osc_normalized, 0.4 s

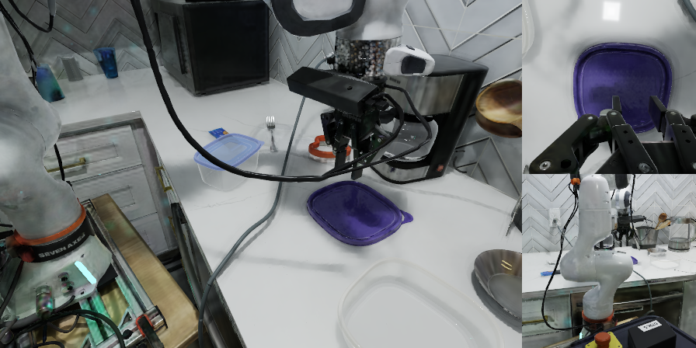R 439 -390 113, 0 -4 -100, 17 98 -4, 36. Camera 39 -600 398, 55 61 -57, 74 -67 -2

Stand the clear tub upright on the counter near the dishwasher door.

[-0.245, -0.250, 0.023, -0.041, 0.004, 0.061, 0.06]
